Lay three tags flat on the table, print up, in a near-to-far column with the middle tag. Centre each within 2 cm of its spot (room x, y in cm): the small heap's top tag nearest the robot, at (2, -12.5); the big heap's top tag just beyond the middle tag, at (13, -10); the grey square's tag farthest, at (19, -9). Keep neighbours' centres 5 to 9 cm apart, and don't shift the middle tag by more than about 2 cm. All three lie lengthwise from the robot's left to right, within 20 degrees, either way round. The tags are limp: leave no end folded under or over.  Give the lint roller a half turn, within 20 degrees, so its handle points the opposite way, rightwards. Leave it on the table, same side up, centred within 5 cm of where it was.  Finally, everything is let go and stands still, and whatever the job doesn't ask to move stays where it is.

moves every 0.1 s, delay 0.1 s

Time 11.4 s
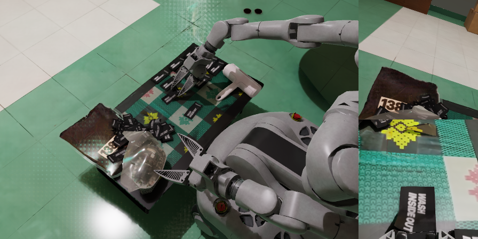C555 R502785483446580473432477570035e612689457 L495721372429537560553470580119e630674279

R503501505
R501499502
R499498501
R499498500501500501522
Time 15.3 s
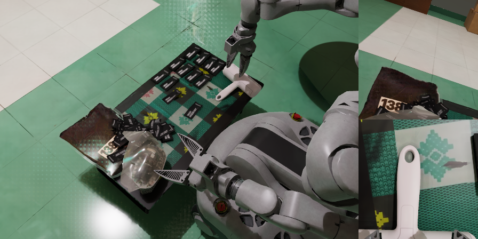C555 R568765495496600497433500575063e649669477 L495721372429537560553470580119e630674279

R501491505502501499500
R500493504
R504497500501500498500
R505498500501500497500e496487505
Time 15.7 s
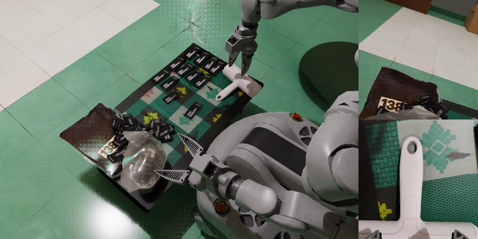C555 R569764496498600499434500575063e649665479 L495721372429537560553470580119e630674279

R503497501e496485505
R494491504
R495494502
R499499498
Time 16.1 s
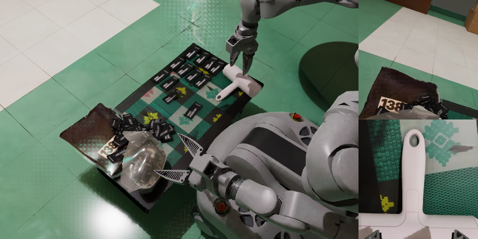C555 R570763497500600500434500575063e648663480 L495721372429537560553470580119e630674279

R500499498
R500499498
hold
hold
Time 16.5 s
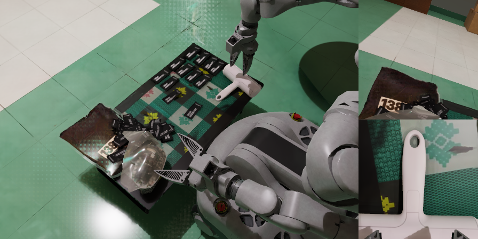C555 R570763497500600500434500575063e648663480 L495721372429537560553470580119e630674279

hold
R497512495500501500500
R494524490
R495535487499502499500
R497536488
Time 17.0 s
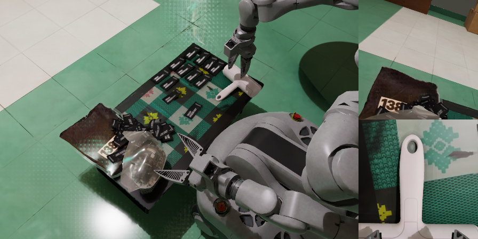C555 R567770494499600500435500576063e646666479 L495721372429537560553470580119e630674279

R498528491499502500500
R500523494
R501522497e496505498
R502520498e495504498
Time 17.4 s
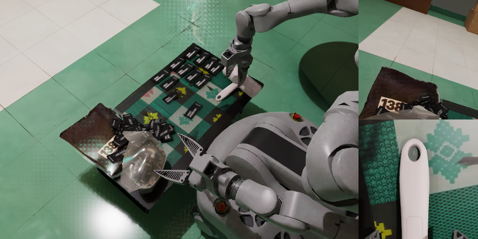C555 R567779492499600500437500578063e644670478 L495721372429537560553470580119e630674279

R498513500
R497509500
R500510498
R500509498
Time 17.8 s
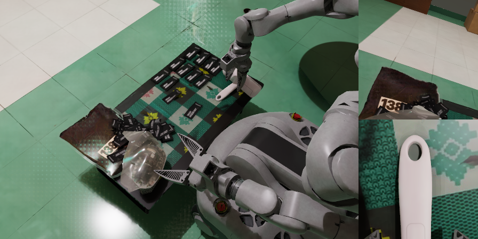C555 R567784492500600500437500578063e642671477 L495721372429537560553470580119e630674279

R500508498
R500508498
R500508498
R500508498
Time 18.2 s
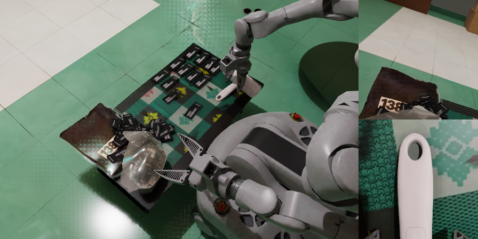C555 R567786492500600500437500578063e642672476 L495721372429537560553470580119e630674279

R500506498
R500503498500499500492
R500502498500499500492
R499502499500500500484
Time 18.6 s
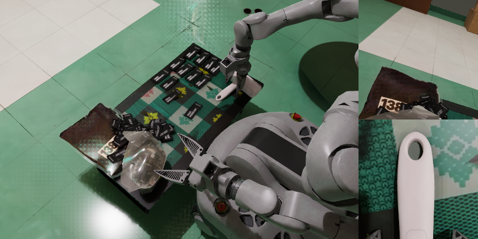C555 R567788492500600500437500578055e642673476 L495721372429537560553470580119e630674279

R499501499500500500484
R500501499500500500484
R501501500500500500484
R501501501500500500484
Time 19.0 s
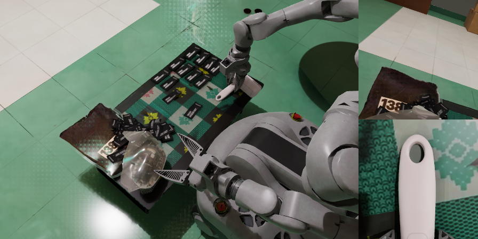C555 R567788492500600500437500577031e642673476 L495721372429537560553470580119e630674279

R500500500500500500484
R500500500500500500492
R500500500500500500492
R500500500500500500492
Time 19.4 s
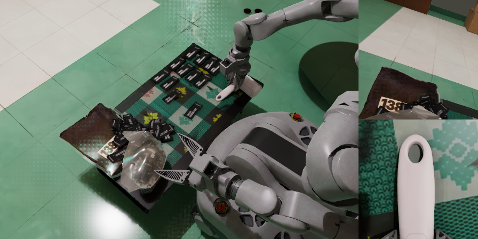C555 R567788492500600500437500577031e642673476 L495721372429537560553470580119e630674279

hold
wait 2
R500494500 L498503508496504499500
R500487500 L496506516492507498500
R499481501500496500490 L494505524490511498500e448543483
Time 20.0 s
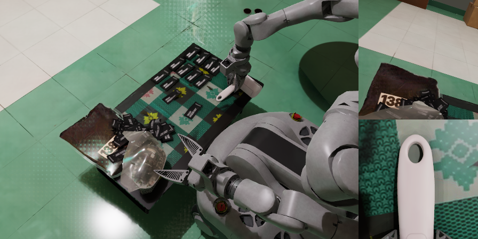C555 R567787491500600499436501577031e642673476 L495723373432540561555472579119e626678278

R498477504501492500490 L493505527489512498500e432551488
R497481504501485501490 L493505531487514498500
R496486503500481501490 L491504532487514498500
R497492503500474501490 L489502532487514499500
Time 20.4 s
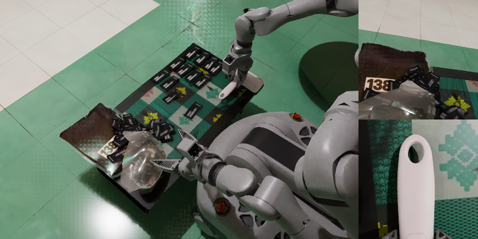C555 R568781491501600499424501565031e644668478 L494728384447556563568483572119e598697276

R496495503501468501490 L488502531487514499500e371498479
R498496503501462501490 L488509527484514498500e358473475
R497496503500457501490 L486513527480516497500e347461490
R498496503500452500490 L482515526476518497500e338443501
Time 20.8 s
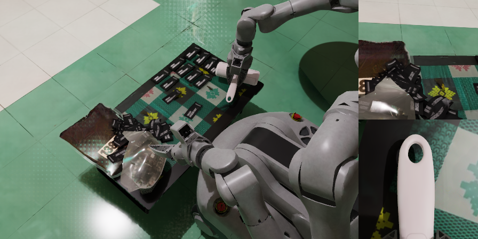C555 R567780491500600499403500526031e646666479 L494729394456561565575486564119e570701276

R498496503500449500490 L477515524474519498500e338423512
R497496501500446500490 L470515519472519499500e349408524
R498496501500444500490 L462515512473516500500e372404537
R498496500500443500490 L453511511476512502493e404418548
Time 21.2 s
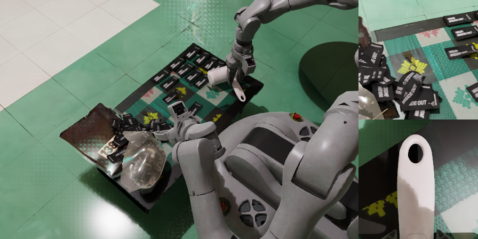C555 R567780493500600500416500446031e641663480 L498740406480581555590494542119e526684284

R499496500499443499490 L455505518483510503493e434444557
R501496499499446499490 L466504529487511502482e453464561
R501495498500449499490 L474505533489512501486
R500495497500466499490 L481497526495508501494
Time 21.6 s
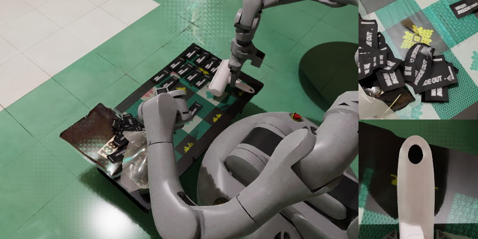C555 R567781493500600500465500406031e634661481 L490748412488591538596501529099e503665302

R500495497500465499490 L483498524495507501487
R499496499500461500490 L490516523490510499486
R496495499500472500490 L487504522494507500493e486465541
R492493499500474501490 L485498526495507500487
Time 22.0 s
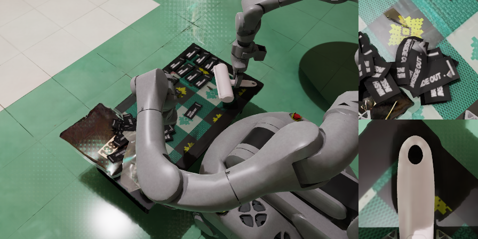C555 R568781492502600500516500401031e633656482 L486755419494596527599502516080e495653323

R492494501500471502490 L489513527491510499487
R492494500499479502490 L494507522494508499493
R492494501500486502490 L496504524495507499487
R497498502501487501490 L495514519492508498487e511474557
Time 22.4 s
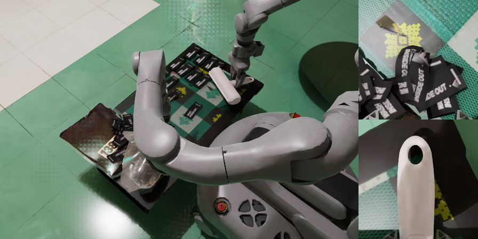C555 R568780492501600500544499410031e634651483 L483762425499599516600501505059e495644342

R498499500500487501490 L497512523493508498494e517473562
R498499500500485501490 L492496524499505501500
R499499500500482501490 L496493516
R499501499500482501490 L499497505
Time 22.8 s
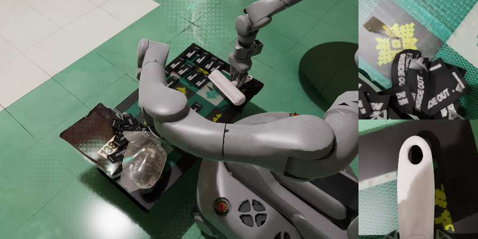C555 R569782492502600500559499420031e634649483 L483765430501599510600499497051e498638356

R498502500500482501490 Le502490505
R497505500500489501490 Le502488506
R496505500500497501490 L496494506
R498506502 L499498501
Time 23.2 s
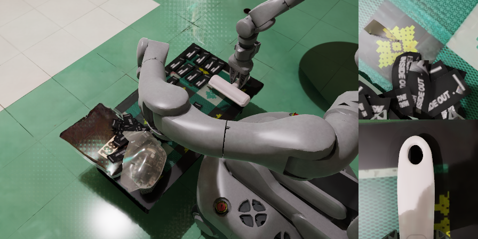C555 R569784492501600501573500432031e635648483 L482764432501599511600499497051e499636357

R500505500 L500502497
R499505499e502506499 L500502497e503490506
R499505499e502507499 Le504488507
R502507500 L497495506
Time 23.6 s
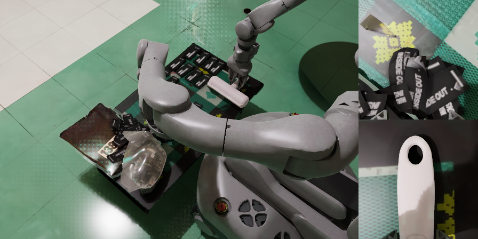C555 R568786491500600500574500432031e635649483 L483765431501599510600499497051e499634358

R502506502
R500505503 L501502498
R499503502 L500502498
R498501501 Le503492505
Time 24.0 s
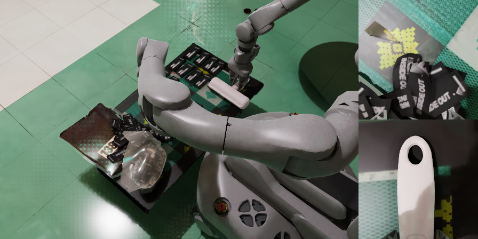C555 R570788492501600500573499432031e635651483 L482765431501599510600499497051e500633359

R498500501 Le503493505
R498500501500499501525 L498497503
R498500501500499501525
R499500500500499500519 L500502497
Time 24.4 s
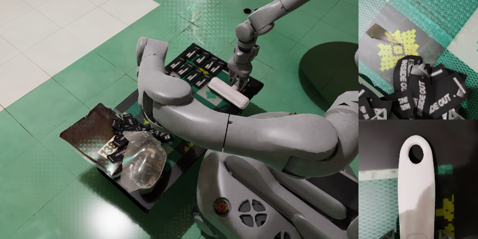C555 R569788492500600500573500432051e635651483 L482764432501599511600499497051e500631360

L501502497
L501500500
hold
hold
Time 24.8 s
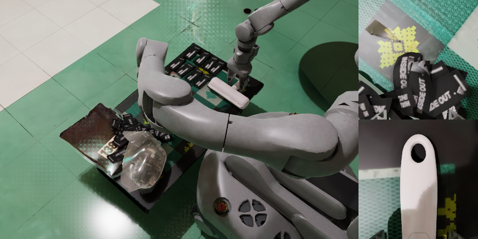C555 R569788492500600500574500432053e635650483 L482765431501599510600500497051e501632361

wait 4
R500488501 L501511507500501500500
R500476501 L502522515500502500500
R498468502 L503531519499504500500
R500466504 L504533520499504499500
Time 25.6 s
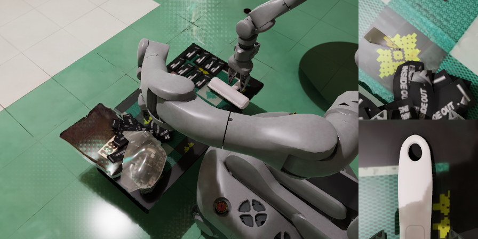C555 R569783491501600499574499433053e636648483 L482770435501599510600500495051e503634365

R500472504 L505526517500503500500
R505471508 L505522513
R511467510 L504521509
R510469510 L502518506
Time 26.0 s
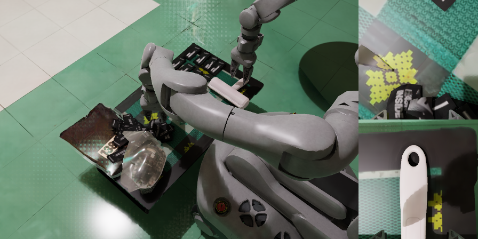C555 R572770493501600499574499433053e642641484 L483780441501599510600500493051e511642375

R512471513 L503515503
R517473514 L502514501
R515474514 L501513500
R507482508 L501509500
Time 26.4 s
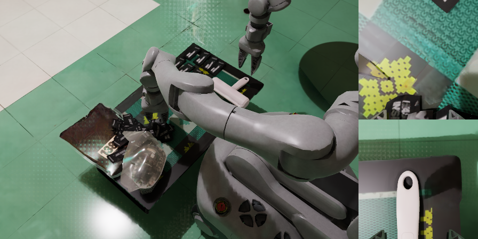C555 R580761498502600500574499433053e650635484 L483785443501599510600499492051e515646378

R505485507 L501505500500501500495
R507486506e510486498 L501502499500501500495
R507486506e509485498 L500502498499501500494
R501485505 L499501498499500500494
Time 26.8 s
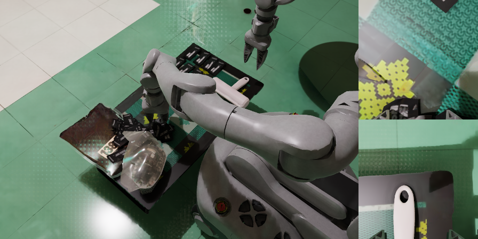C555 R584756501502600501574499433053e655632483 L483786443502599510600499492046e516648379

R500488503 L500501500500500500494
R502492502 L501501499500500500494
R502493502 L500501499500500500494
R502494502e501487499 L500500499500500500494
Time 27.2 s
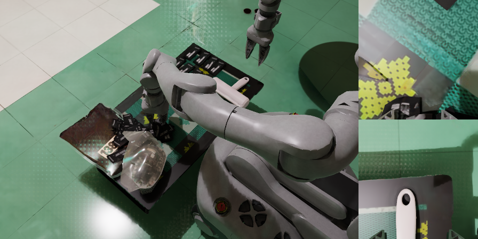C555 R585753502501600500574499432053e656629482 L483786443501599510600500491036e516648379

R502494502e499485499 L500500500500500500494
R497491504 L500500500500500500494
R497492503 L500500500500500500495
R499496500 L501500500500500500495
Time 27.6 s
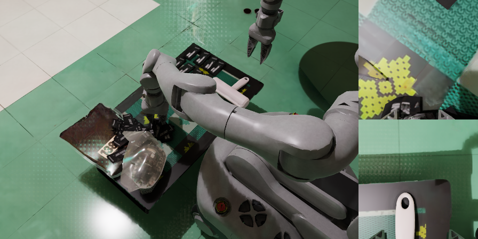C555 R586752503501600501574500433053e657626482 L483786442501599510600500491033e516648379

R499498499 L500500500500500500507
R499499499
hold
hold
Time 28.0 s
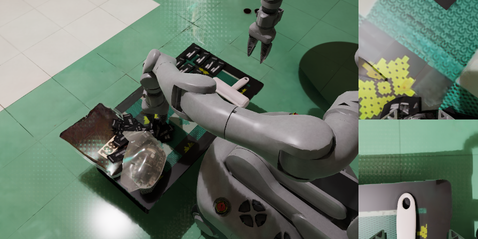C555 R586751503501600501574500433053e657626482 L483786443501599510600499491033e516647379

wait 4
L504495503500502500500
L507489507500504500500
L512485509500506500500
L514484507500507500500
L518488503500512500500
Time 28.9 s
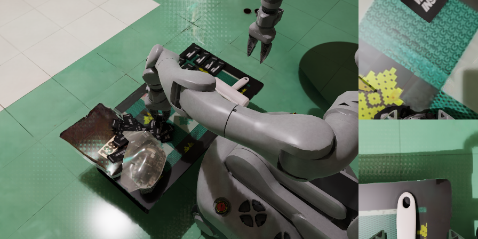C555 R586751503501600501574500433054e657626482 L489782446503599511599498484033e515644379

L518493499501516500500
L523496498501518500500
L525498497501518500500
L529499496502519500500
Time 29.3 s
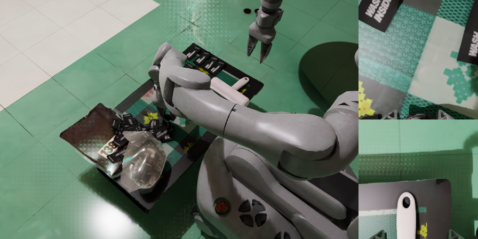C555 R586751503501600501574500433054e657626482 L496781444505599510593499464033e512640376

L531499495502519499500e489494488
L533500494501516499500
L536502493501514499500
L529502495501511500500
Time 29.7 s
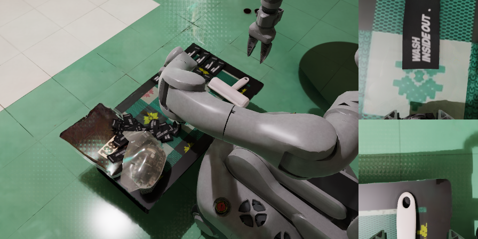C555 R586751503501600501574500433054e657626482 L511781441509599509581498441032e509638373

L527502501501510500500
L531503505501510500500
L528502506501509500500
L526503513500505500500
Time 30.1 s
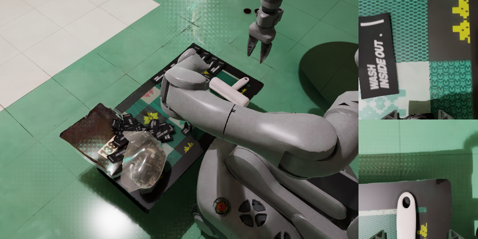C555 R586751503501600501574500433054e657626482 L522782442510599509573499432032e510638375

L527504520
L524504518e513513513
L521506515e512514510
L517509512
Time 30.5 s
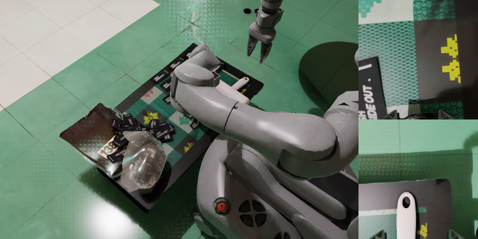C555 R586751503501600501574500433054e657626482 L530783449510599509572499430032e515641380

L516507511
L513506510
L510505508
L508505506
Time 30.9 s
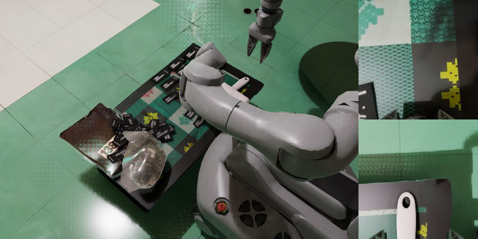C555 R586751503501600501574500433054e657626482 L535786454510599509572499430032e520645383

L505503504
L504503503
L504503504
L505503504
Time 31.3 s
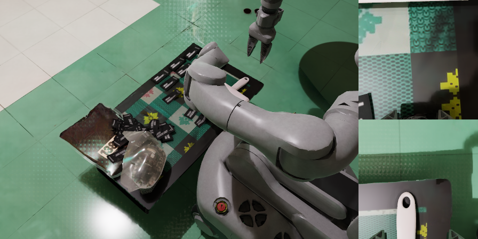C555 R586751503501600501574500433054e657626482 L537787455510599509572499431032e523646385

L505503504
L505502504
L505502505
L504502503
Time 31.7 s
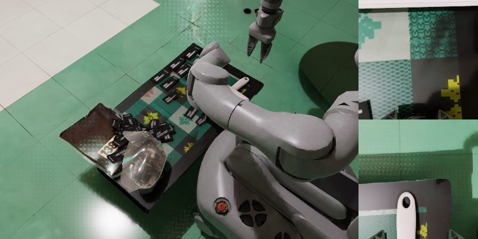C555 R586751503501600501574500433054e657626482 L538788456510599508572499431032e525647386

L503501502
hold
L501500501501500500514
L501500501501500500511
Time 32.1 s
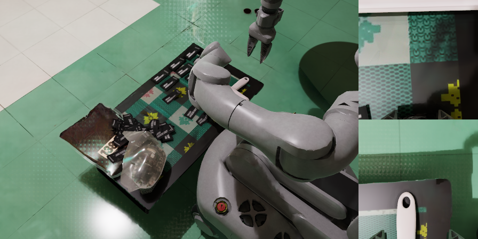C555 R586751503501600501574500433054e657626482 L539788457510599509572499431034e525647387

L501500500500500500507
hold
hold
hold
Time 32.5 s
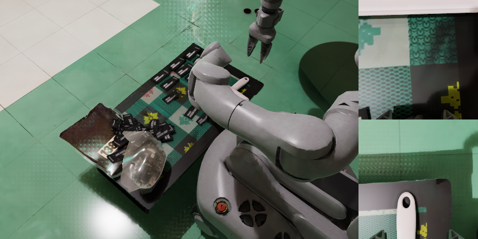C555 R586751503501600501574500433054e657626482 L539788457510599509572499430042e525647386

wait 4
L500489500
L500478500
L488470498500500501500
L477468494499500503500
L469473490498500504500
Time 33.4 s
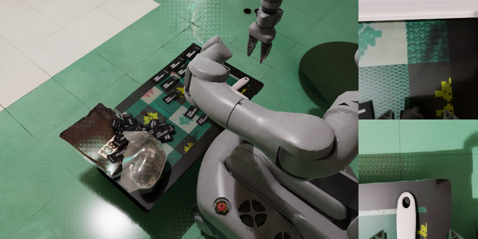C555 R586751503501600501574500433054e657626482 L538781456510599508571499430042e522642385

L466479488497501504500
L465484488497501504500
L466484490497501504500
L467484490497501503500
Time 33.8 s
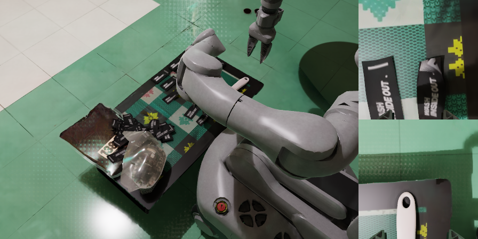C555 R586751503501600501574500433054e657626482 L526773450505600503571499430042e518635383

L467484491498501503500e491491492
L465485491498501504500e490492491
L466487486497500503500
L466487486497500503500
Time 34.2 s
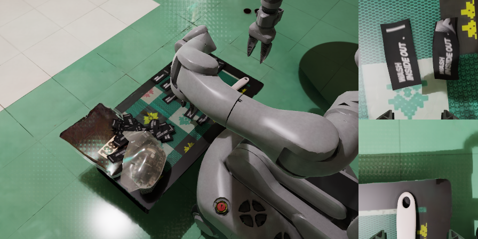C555 R586751503501600501574500433054e657626482 L513768446501600499570499429042e516631380

L466487488498501504500
L465487489497501504500
L467487488497501503500
L466488489498500503500
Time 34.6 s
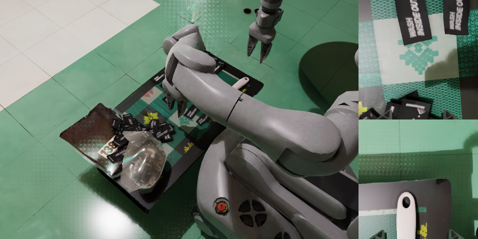C555 R586751503501600501574500433054e657626482 L500764439497600494570498428042e514627378

L465489488498500503500
L466489488498500504500
L466490488498500504507
L465491486498501503507
